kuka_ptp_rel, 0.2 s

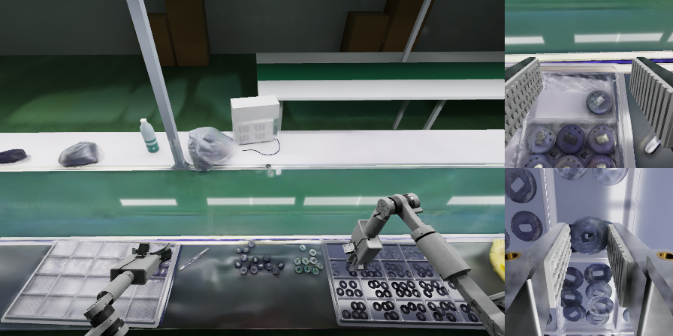R joints -79 88 92 -85 20 91 -77, 460 -345 49, 1 -1 -100, 100 0 1, 25. L joints 93 109 -76 -80 45 31 -54, 491 339 99, 79 -2 -61, -2 -100 0, 59. Torso joints 334. Base. Camera 59 1 875, 74 1 -68, 1 -100 0

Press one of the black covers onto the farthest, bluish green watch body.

R: PTP_REL {A1 0.00, A2 0.00, A3 0.03, A4 0.11, A5 0.00, A6 -0.03, A7 0.00}
R: GRIP(22.8)
L: GRIP(61.7)
